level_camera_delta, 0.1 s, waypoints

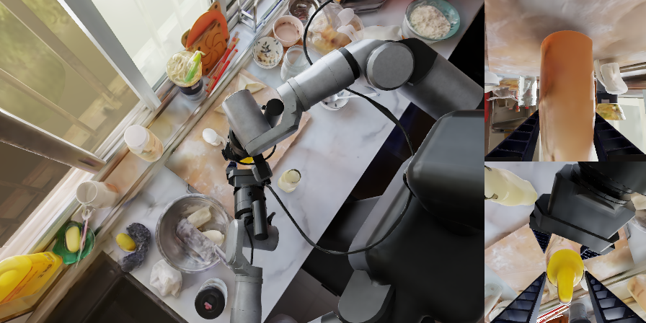R 7 844 209, 1 100 -1, -90 0 -44, 59. L 14 921 220, -4 52 85, -100 0 -5, 64. Camera 1039, 0 98 21, 100 0 0

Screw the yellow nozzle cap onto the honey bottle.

R498500505501507500460 L501502500499500499459
